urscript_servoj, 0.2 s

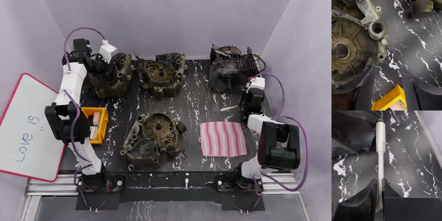R joints -8 86 34 25 9 2, 398 -389 94, 86 -28 -42, -28 -96 6, 8. L joints 5 108 104 -54 28 37, 453 288 200, 52 -42 -74, -63 -77 0, 40. Camera -183 18 949, 51 0 -86, 0 -100 0
servoj([-0.1363, 1.4932, 0.5975, 0.4370, 0.1524, 0.0283]) # right
rq_move(231) # right
servoj([0.0902, 1.8799, 1.8237, -0.9501, 0.4838, 0.6515]) # left
rq_move(136) # left

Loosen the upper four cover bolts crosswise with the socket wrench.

servoj([-0.0968, 1.4980, 0.6249, 0.3870, 0.2187, -0.0387]) # right
rq_move(255) # right
rq_move(134) # left
